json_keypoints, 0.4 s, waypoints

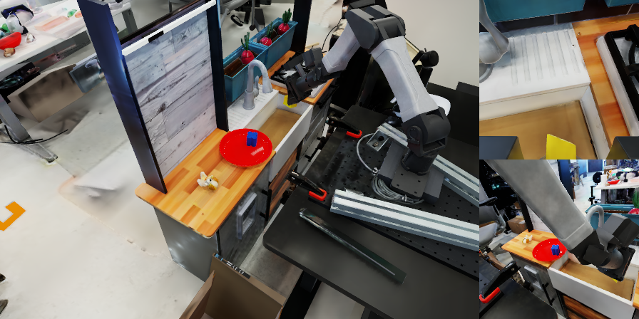R 460 -280 124, 69 -14 -71, -20 -98 0, 24. Camera 90 680 880, 37 -57 -74, -84 -54 0
{"arm": {"points": [377.5, -263.2, 209.5, 464.4, -258.3, 124.1, 455.8, -301.2, 124.1]}}

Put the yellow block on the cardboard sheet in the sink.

{"arm": {"points": [414.0, -253.2, 162.4, 498.5, -249.1, 75.6, 493.2, -282.2, 75.4]}}
